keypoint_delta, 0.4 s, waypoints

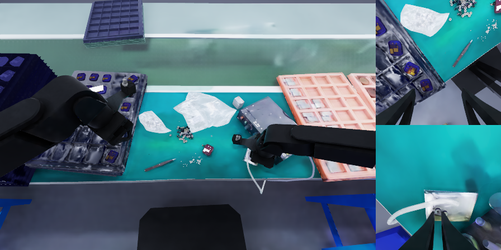R 248 584 198, 2 100 0, 39 -1 92, 9. L -183 401 215, 10 98 14, 79 0 -61, 63. Base. Camera 603, 0 87 50, 100 -1 0

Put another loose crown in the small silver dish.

R495501499494500489502501509 L500500500496500503504500498 B500500500
